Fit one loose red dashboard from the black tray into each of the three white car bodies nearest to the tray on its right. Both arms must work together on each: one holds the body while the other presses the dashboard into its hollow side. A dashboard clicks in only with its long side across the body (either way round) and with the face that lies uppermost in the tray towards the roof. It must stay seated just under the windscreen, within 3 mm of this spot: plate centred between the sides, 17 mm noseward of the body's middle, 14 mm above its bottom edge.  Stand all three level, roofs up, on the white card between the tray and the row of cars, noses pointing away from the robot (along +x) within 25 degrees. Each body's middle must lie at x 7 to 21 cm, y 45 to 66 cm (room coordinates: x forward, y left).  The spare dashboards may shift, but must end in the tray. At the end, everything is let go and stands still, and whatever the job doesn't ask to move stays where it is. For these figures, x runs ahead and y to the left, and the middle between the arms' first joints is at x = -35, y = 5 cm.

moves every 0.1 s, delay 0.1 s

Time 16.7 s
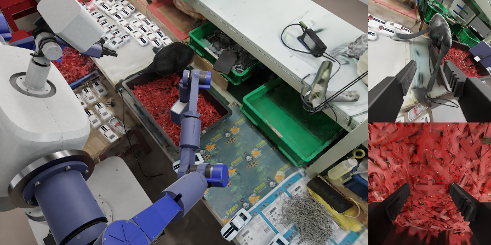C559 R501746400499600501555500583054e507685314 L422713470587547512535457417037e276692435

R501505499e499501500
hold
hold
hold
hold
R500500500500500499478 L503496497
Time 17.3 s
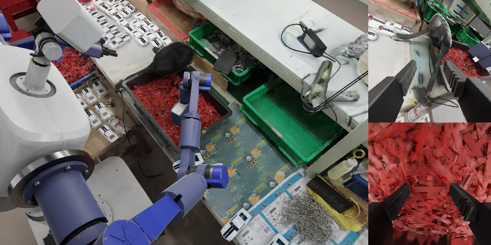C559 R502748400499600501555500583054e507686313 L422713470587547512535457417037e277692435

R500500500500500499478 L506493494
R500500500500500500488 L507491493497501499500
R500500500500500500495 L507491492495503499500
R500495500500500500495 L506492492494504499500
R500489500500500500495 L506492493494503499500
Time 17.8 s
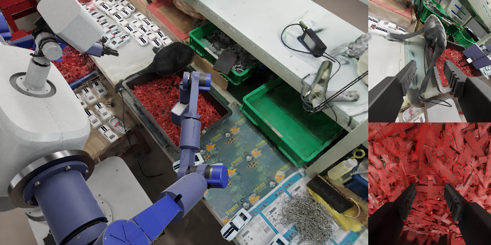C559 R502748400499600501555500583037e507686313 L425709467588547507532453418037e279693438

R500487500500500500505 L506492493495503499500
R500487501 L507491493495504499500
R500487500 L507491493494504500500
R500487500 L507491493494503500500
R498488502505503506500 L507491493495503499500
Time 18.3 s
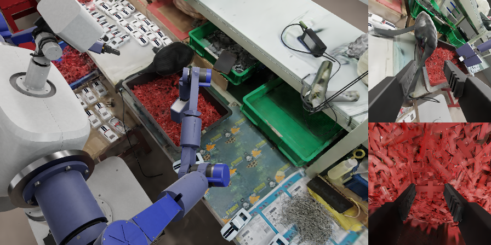C559 R501742400499600501555500584037e508685313 L429704463589546497526444422037e280690447

R495488503511506511500 L507492492495504499500
R495489501512507513500 L506492493494504499500
R495489501512507513500 L506491493494504499500
R498494500507504508500 L504495496497502500500
L501498500
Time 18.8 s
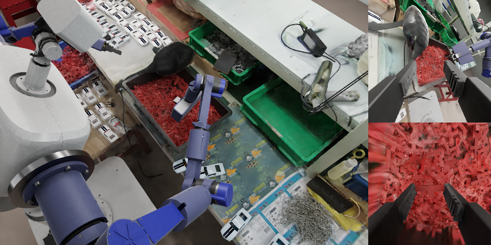C559 R500735401482597519563497577037e510692305 L432700459589544486521435427037e283688454

hold
hold
hold
R495494505503501502500e499502498
R481477518512506508500e497508493
R467453530522511515500e496515486
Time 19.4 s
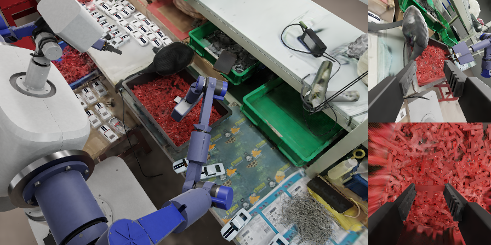C559 R497733403478594525566495575037e510694302 L432700459589544486521435426037e283688454

R458429531528514523500e494519480
R456409523529515528500e492521477
R459399509528513530500e491521477
R465402495525510529500e491519477
R475419486519506525500e493515480
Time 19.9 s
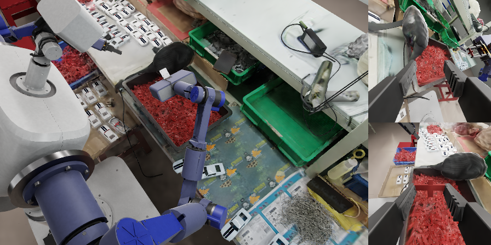C559 R476689414455553572584499554037e506702293 L432700459589544486521435427037e283688454

R486450487511503515500e495509487
R495482494504501505500e498504495
R499497499
hold
hold
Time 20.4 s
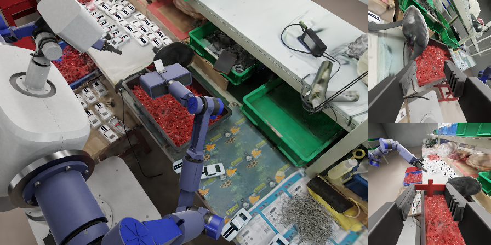C559 R471671410450534580586508551036e505706289 L432700459589544486521435427037e284689454

hold
L502502502499499500500e503504498
L505506507495498501500e510515493
L510512511489496501500e521528487
L517515511484496501500e533539481
L523516506479498501500e546546477
L531511496474500499500e559549474
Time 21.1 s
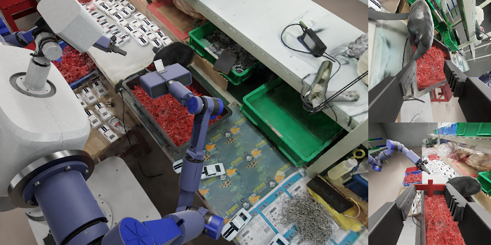C559 R471671410450534580586508551036e505706289 L437706463588544483526424441037e295701448

L538504481470504496500e570547470
L543493466467510494500e580541468
L545479453467516491500e587532467
L544464443468520488500e589522466
L538453438471523486500e587512466
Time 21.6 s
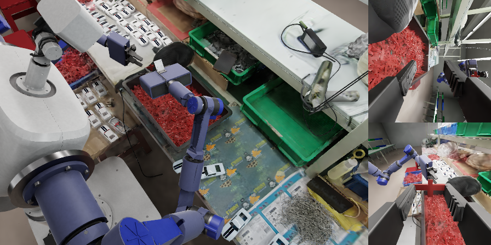C559 R471671410450534580586508551036e505706289 L457704447584517449514402489037e332721432

L528446439474525484500e581502467
L519445444478524484500e570496470
L511450453483521485500e557492474
L505461466488516488500e541491480
L502476481493509493500e524494488
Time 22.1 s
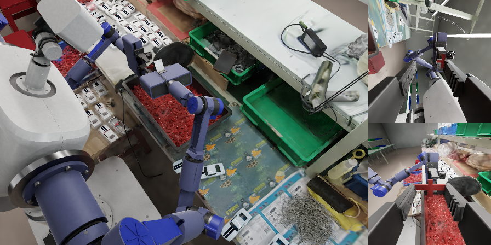C559 R471671410450534580586508551037e505706289 L468679419555472421493405529037e367722417

L500491493498503497500e509498495
L500498498
hold
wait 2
L504496494e503499496
L511486481e507498489
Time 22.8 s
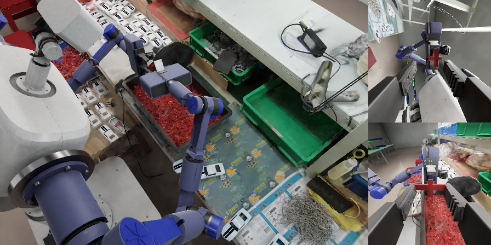C559 R471671410450534580586508551037e505706289 L468675415550467420490406533037e373721414

L512484478e508497488
L506491488e504498494
L502498498
hold
hold
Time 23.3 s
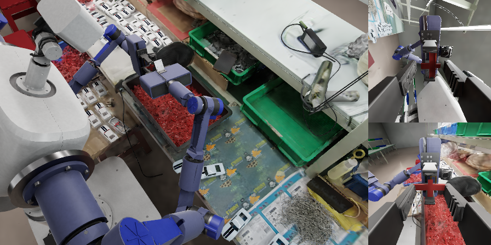C559 R471671410450534580586508551037e505706289 L471670409549467420489406532037e375720411

hold
L500500500500500500479
L500500500500500500479
L500500500500500500489
L500500500500500500493
L500500500500500500493
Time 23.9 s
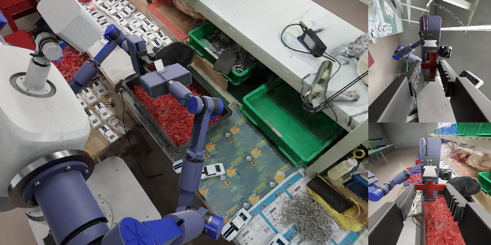C559 R471671410450534580586508551037e505706289 L471670409549467420489406533024e375720411

L500500500500500500493
R500500500500500500538
R500500500500500500538
R500500500500500500526
R500500500500500500509
hold
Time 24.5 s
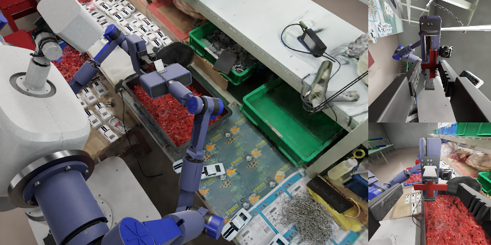C559 R471671410450534580586508551074e504706288 L471670409549467420489406533024e375720411

hold
R506506497497503500500e498502499
R520522491489509500500e494505497
R538539482481516501500e490508495
R552548472475522502500e488510493
R557549465474526503500e487510494
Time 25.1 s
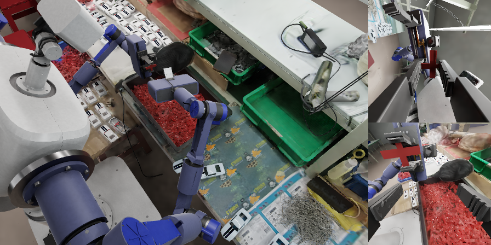C559 R483683404463550579593518532074e502708287 L471670409549467420489406533024e375720411

R550541464478525503500e488509494
R532527474486517503500e492506495
R512510489495507501500e497502498
R502502498
hold
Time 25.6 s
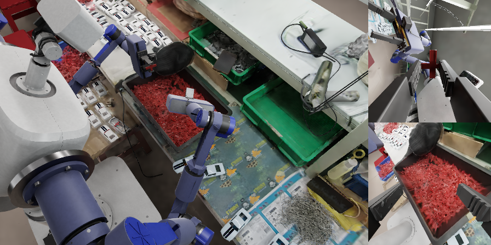C559 R500697392483569570596526497074e498712285 L471670409549467420489406533024e375720411

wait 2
R503504497498502501500e499500501
R513516491493509503500e496502499
R526532481487517505500e492504498
R534544469481524507500e489506496
R538552457477530508500e486507496
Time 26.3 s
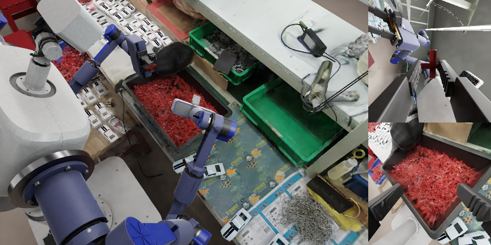C559 R508707386492578562592529475074e495713284 L471670409549467420489406533024e375720411

R537554447476534509500e484508494
R532553438475537509500e483508493
R525548433475537508500e484508494
R516540434477535507500e485507494
R509531442480530506500e487506495
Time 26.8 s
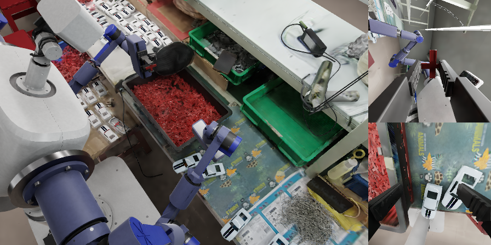C559 R525733355506598521550516415074e488717281 L471670409549467420489406533024e375720411

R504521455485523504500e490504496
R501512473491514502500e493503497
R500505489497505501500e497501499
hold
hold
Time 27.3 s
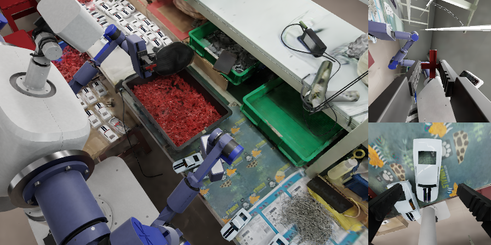C559 R527742339504600501522500403074e484718279 L471670409549467420489406533024e375720411

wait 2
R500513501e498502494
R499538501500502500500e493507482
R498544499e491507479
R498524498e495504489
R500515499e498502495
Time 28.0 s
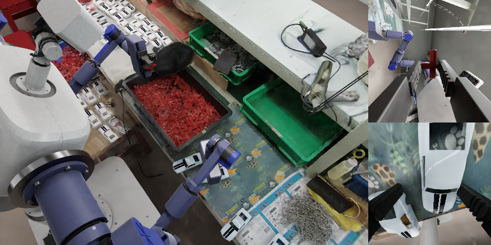C559 R526752340504600502520501402074e482720274 L471670409549467420489406533024e375720411

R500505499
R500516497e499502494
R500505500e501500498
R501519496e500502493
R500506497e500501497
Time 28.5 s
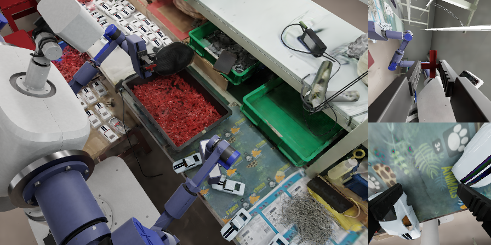C559 R526752340504600503520502402074e481720274 L471670409549467420489406533024e375720411

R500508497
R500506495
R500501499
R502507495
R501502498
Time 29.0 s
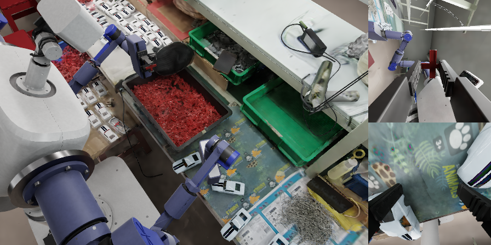C559 R525753340503600503520502402074e481720274 L471670409549467420489406533024e375720411

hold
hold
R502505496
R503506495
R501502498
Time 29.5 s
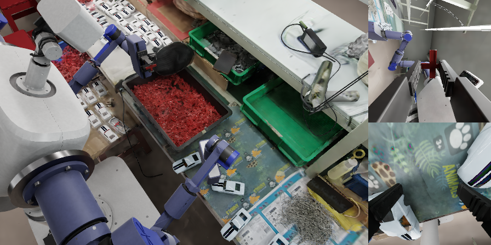C559 R525753340503600503521502402074e481720274 L471670409549467420489406533024e375720411

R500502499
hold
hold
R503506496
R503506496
